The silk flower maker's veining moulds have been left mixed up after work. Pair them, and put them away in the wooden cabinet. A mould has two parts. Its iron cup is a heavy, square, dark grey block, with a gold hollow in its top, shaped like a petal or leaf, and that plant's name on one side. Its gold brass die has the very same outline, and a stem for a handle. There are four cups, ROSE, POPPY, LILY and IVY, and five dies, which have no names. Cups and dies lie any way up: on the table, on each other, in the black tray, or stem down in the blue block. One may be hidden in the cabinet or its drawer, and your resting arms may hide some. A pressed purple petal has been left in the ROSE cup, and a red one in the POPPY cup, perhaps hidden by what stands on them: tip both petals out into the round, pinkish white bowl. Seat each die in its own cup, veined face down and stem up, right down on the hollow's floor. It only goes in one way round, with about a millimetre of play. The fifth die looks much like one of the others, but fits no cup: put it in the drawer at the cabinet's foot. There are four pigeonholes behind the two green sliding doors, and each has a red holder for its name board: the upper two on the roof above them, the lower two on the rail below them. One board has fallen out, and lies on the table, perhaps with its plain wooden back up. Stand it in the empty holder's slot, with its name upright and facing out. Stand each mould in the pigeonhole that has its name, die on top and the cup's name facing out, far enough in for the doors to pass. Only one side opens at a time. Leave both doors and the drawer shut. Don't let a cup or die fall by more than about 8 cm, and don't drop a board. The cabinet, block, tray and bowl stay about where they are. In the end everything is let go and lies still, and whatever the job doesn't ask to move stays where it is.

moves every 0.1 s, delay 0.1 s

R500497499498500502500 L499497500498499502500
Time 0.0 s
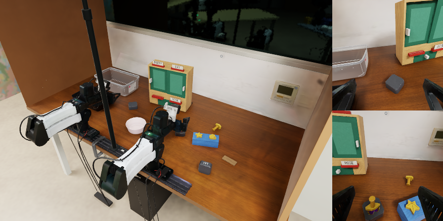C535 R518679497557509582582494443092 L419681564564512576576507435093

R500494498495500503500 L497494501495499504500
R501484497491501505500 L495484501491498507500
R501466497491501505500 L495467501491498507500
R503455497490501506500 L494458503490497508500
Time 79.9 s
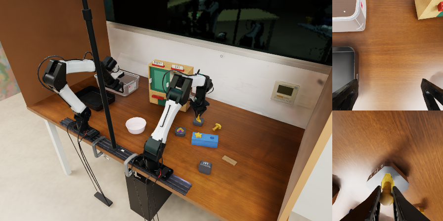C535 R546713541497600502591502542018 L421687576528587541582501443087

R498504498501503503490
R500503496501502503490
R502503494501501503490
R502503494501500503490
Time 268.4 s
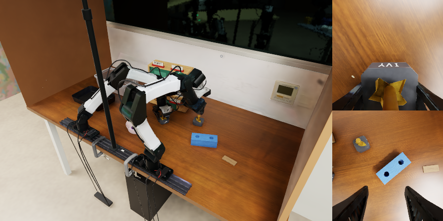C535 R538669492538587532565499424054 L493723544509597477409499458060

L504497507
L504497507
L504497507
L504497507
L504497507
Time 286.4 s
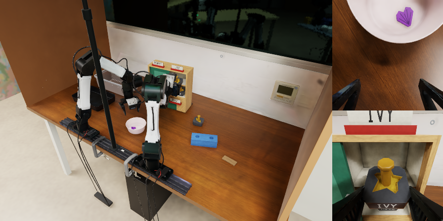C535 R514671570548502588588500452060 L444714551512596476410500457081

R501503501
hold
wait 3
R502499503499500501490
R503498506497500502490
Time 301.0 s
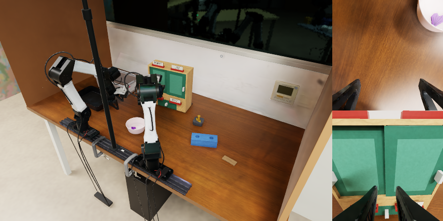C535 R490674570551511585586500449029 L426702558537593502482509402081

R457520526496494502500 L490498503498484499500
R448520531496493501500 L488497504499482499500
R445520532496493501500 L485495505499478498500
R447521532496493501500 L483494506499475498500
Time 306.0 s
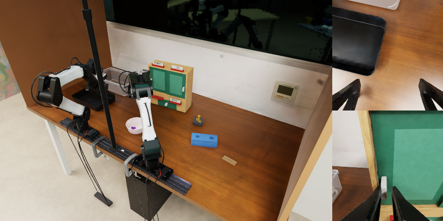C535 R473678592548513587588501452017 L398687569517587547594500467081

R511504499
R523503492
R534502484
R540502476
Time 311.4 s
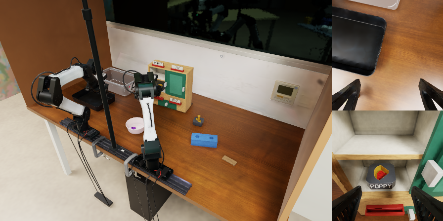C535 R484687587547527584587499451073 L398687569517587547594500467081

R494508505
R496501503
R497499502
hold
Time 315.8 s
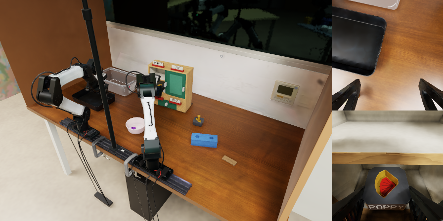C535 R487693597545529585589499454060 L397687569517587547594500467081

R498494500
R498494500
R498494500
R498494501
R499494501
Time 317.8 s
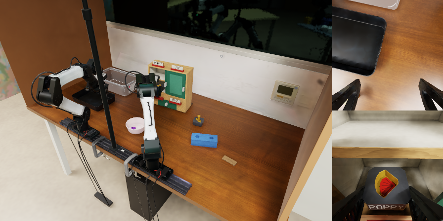C535 R484693593544530585589499454060 L397687569517587547594500467081

R485498469
R488498467501503499490
R491498466501504499490
R493498465501505499490
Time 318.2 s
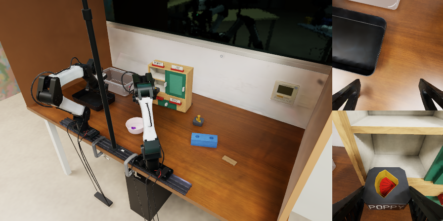C535 R477693584541530586591500458060 L397687569517587547594500467081

R494497466501506500490
R496486466501504504490
R497476466501503509490
R500474473502503510490
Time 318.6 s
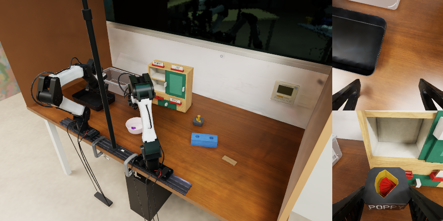C535 R471693572539535585591499459060 L397687569517587547594500467081

R495476475502502515490
R490484471498500517490
R489494474497499516490
R487495475497500518490
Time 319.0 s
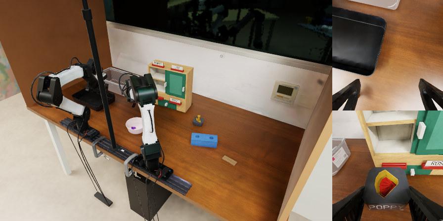C535 R467685559531544584591512461060 L397687569517587547594500467081

R485497473495500520490
R489500478496501516490
R488500478496502518490
R487504474493503519490
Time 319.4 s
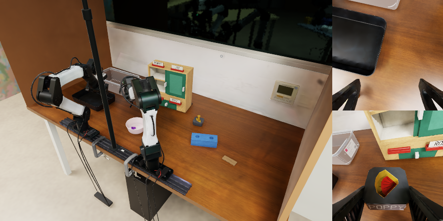C535 R462683550520554582588526461060 L397687569517587547594500467081

R491506479494504514490
R489506480494505516490
R489510475491505517490
R488515468487506519490
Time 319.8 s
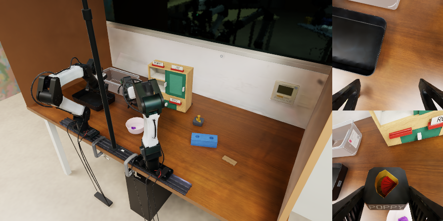C535 R458685541512563576584535458060 L397687569517587547594500467081

R486516468487507521490
R486521470485509520490
R487525472484510519490
R492522482488508513490
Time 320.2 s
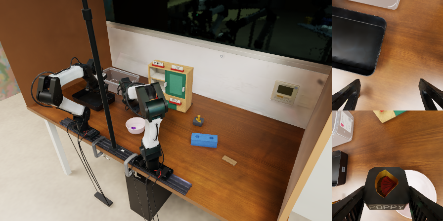C535 R453688529501576565573544448060 L397687569517587547594500467081

R494522486489508511490
R495522488489507509490
R497521490490506506490
R499521494490505505490
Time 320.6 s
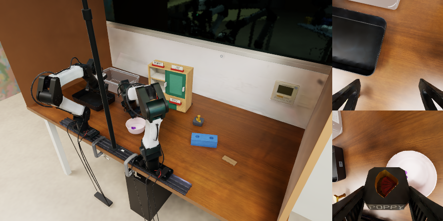C535 R450693524494582557563548439060 L397687569517587547594500467081

R501522498491505505490
R503520500490503506490
R504519501490502507490
R506517502490502508490
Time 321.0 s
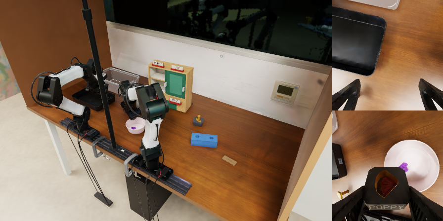C535 R448694522488584553557550435060 L397687569517587547594500467081

R504516501489501508490
R503515501489500509490
R502514501489499509490
R501512503489499511490
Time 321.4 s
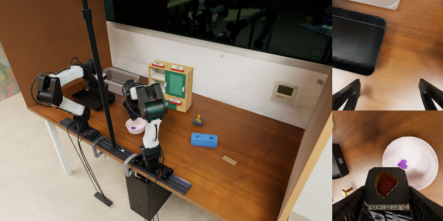C535 R450695522480585549551552431060 L397687569517587547594500467081

R500511503489498513490
R499510504489498514490
R498509504489497515490
R496508504488496516490
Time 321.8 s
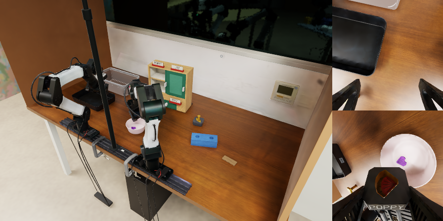C535 R451696521471585543543552426060 L397687569517587547594500467081

R496506505488496518490
R494502507489495519490
R493498509491495521490
R492496509492494522490
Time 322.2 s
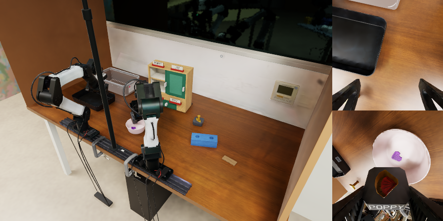C535 R453698520459584534534549420060 L397687569517587547594500467081

R492497508491494524490
R492497507490494525490
R492496507490494526490
R491494507491495527490
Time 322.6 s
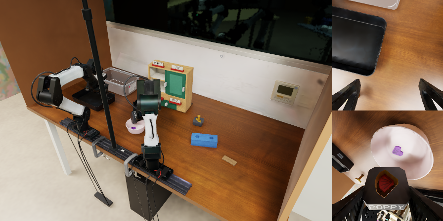C535 R453698521445579527526547416060 L397687569517587547594500467081

R491493507492495529490
R491492506491495530490
R492492506491495531490
R492491507492496531490
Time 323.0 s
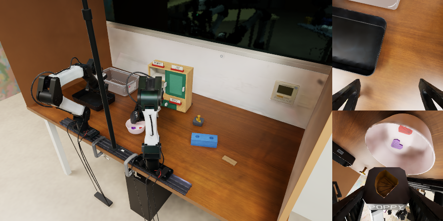C535 R453699521431570520517542411060 L397687569517587547594500467081

R493490508493497531490
R493489507494497530490
R494489508495498529490
R494489508496499527490
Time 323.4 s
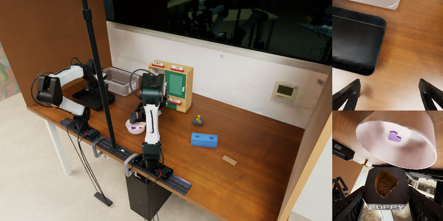C535 R453699521420558513512536407060 L397687569517587547594500467081

R495488509497500525490
R496488509498500522490
R497489509499501519490
R497490509500502517490
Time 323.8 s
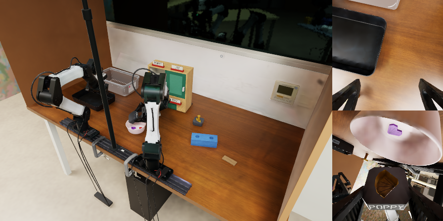C535 R453699521414550509510534407060 L397687569517587547594500467081

R497491508499502516490
R498492507498502515490
R498492507498502515490
R497492507499502514490
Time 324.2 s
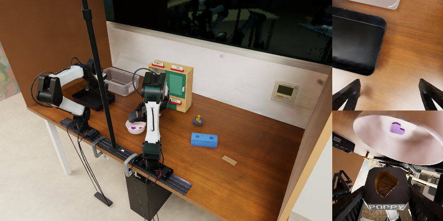C535 R453698522413548510509535407060 L397687569517587547594500467081

R495491505499502512490
R495490503500501510490
R496490503500501508490
R497492502500501506490
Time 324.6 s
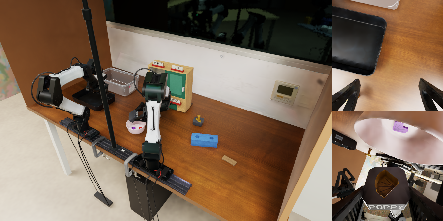C535 R452698523410542510506535406060 L397687569517587547594500467081

R498495501500501504490
R499498500
hold
hold
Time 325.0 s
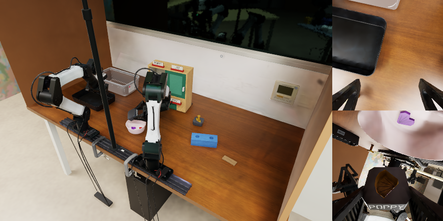C535 R452696524408538511503536407060 L397687569517587547594500467081

R500502499
R500502499
R500502498
R500502498
R500502498
R500502498
R500502498
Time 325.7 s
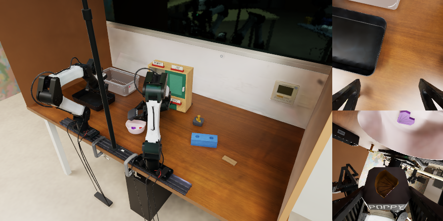C535 R452696524408537511503535406060 L397687569517587547594500467081

R500499502502499498490
R500496505505498497490
R503493510509496494490
R505490515514495492490
R508487520522494489490
R511488521525493488490
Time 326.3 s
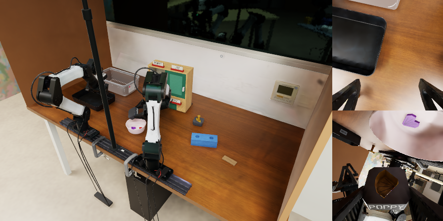C535 R453695526409540512506540409060 L397687569517587547594500467081

R513489519527492486490
R515487520529492485490
R515488518530491485490
R516487517531491484490
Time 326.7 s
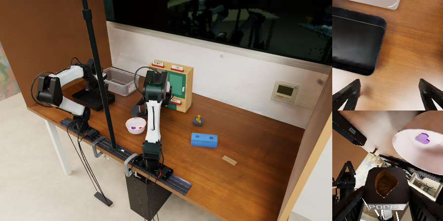C535 R456694530413547515516556419060 L397687569517587547594500467081

R517485516532491484490
R518483517533491483490
R518481517534491483490
R518481516534491483490
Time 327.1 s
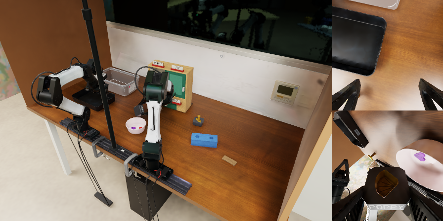C535 R460695533417553520529570434060 L397687569517587547594500467081

R518482514534491482490
R518485512533491482490
R518488508531491482490
R517493504529491483490
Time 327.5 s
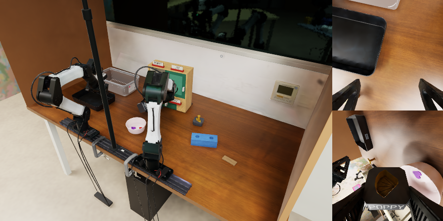C535 R466692538423556530543581460060 L397687569517587547594500467081

R517496502528491483490
R517497501529492482490
R517496501529492482490
R516496500529492482490
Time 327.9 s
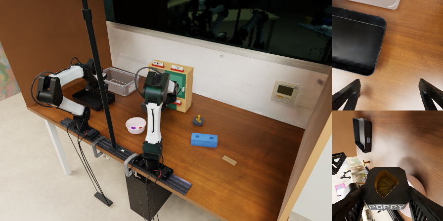C535 R471694539428557539555582483060 L397687569517587547594500467081

R516497500528491482490
R515498499528492482490
R515499499529492481490
R514499498528492481490
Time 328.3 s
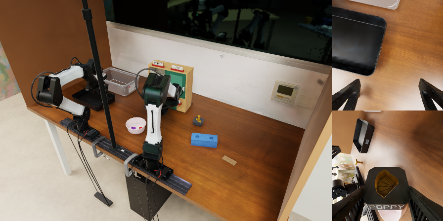C535 R475696539432555549565575507060 L397687569517587547594500467081

R514500497528492482490
R513500497528492482490
R512501496528491482490
R510502495528491482490
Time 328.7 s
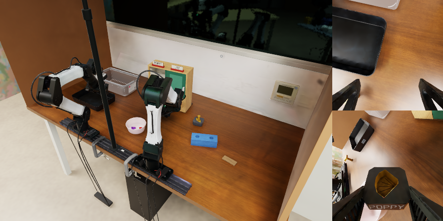C535 R480700538436551558574561528060 L397687569517587547594500467081

R509503494528491483490
R508507492527491483490
R506510491525492485490
R505514491522492486490
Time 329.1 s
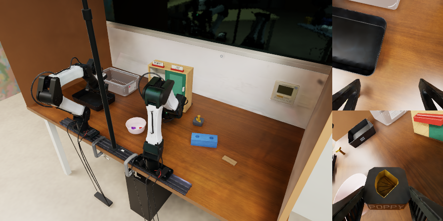C535 R483702537439543566579539548060 L397687569517587547594500467081

R503518490518493488490
R503518489516494488490
R502517489515495489490
R502516489514495490490
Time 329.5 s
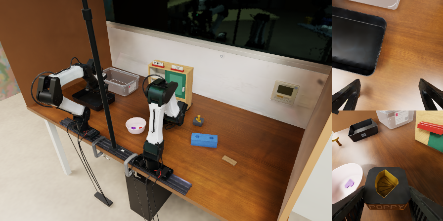C535 R484707534438536570578520559060 L397687569517587547594500467081

R502518489512496491490
R501518488511496491490
R500519490509497493490
R500518493506498494490
